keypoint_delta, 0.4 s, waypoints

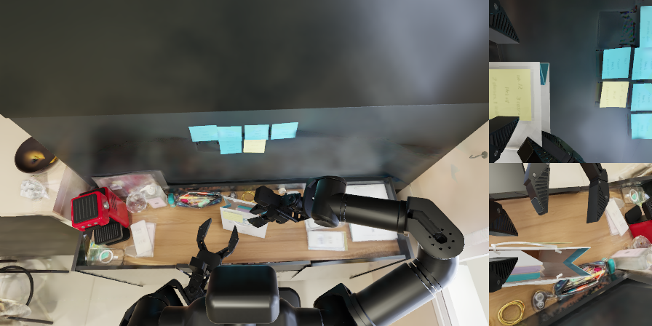R 14 1028 307, -57 82 7, 24 8 97, 27. L -95 1036 289, 30 9 95, 95 0 -30, 87. Camera 1255, -2 89 46, 100 2 0

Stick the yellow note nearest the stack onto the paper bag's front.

R501476502498499496500500505 L500500500504500499495500501
